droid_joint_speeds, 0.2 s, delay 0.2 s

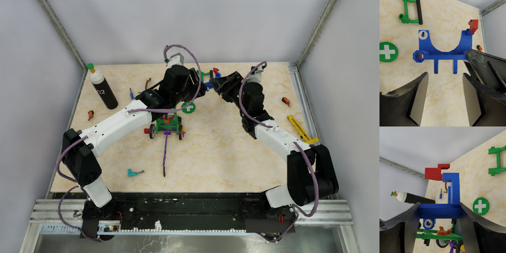R joints 19 82 48 28 -6 54, 425 -121 252, 91 41 -9, 16 -54 -82, 54. L joints -46 99 91 -18 -17 -46, 391 -48 265, 80 -40 -44, -12 -83 54, 51. Camera -158 -46 946, 49 4 -87, 1 -100 -4

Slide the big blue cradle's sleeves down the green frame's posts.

[0.00, 0.00, 0.00, 0.00, 0.00, 0.00, 0.54, 0.00, 0.12, 0.01, 0.11, -0.01, 0.00, 0.42]
